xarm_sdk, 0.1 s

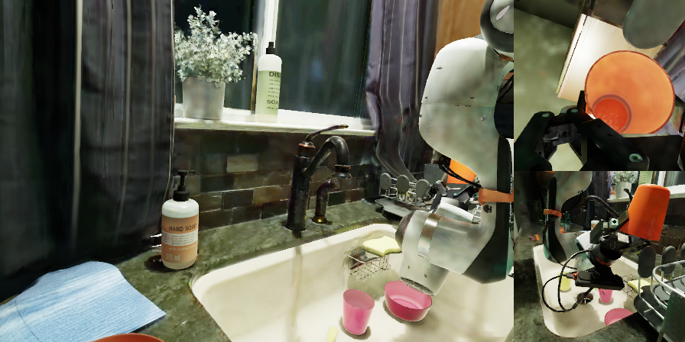R 416 -243 185, 14 -75 65, 95 -8 -30, 74. Camera 122 615 287, 81 -56 -18, -55 -83 8
arm.set_servo_cartesian([415.5, -243.4, 185.0, -24.8, 44.6, -112.9])
arm.set_gripper_position(718)

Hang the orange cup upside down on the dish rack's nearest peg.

arm.set_servo_cartesian([411.8, -255.4, 143.6, -24.4, 45.1, -112.2])
arm.set_gripper_position(332)
